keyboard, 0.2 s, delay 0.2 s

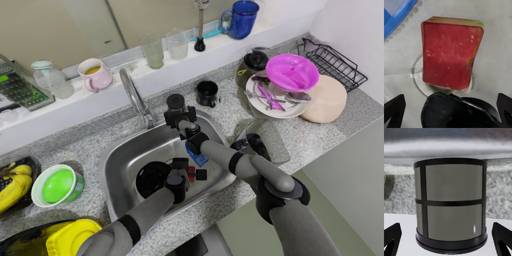R -70 604 411, -21 42 88, -97 0 -23, 88. L -59 725 144, -1 98 22, -1 22 -98, 88. Camera 833, -1 89 46, 100 1 0

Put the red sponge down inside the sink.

R> d3 r4 s7 L> a7 r9 s1
